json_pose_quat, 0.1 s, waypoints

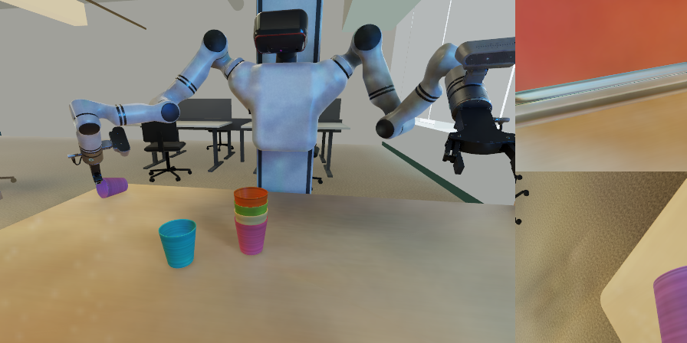R 92 -665 73, -52 -50 -70, 45 54 -71, 22. L 431 325 248, 81 -22 -55, -27 -96 -3, 64. Camera 835 38 341, -95 -15 -28, -15 99 0
{"right": {"position": [0.092, -0.665, 0.073], "rotation": [0.166, -0.330, -0.860, 0.352], "gripper": 0.022}, "left": {"position": [0.431, 0.325, 0.248], "rotation": [0.055, 0.870, -0.128, 0.473], "gripper": 0.064}}

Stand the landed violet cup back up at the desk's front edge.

{"right": {"position": [0.086, -0.671, 0.067], "rotation": [0.166, -0.335, -0.859, 0.350]}}
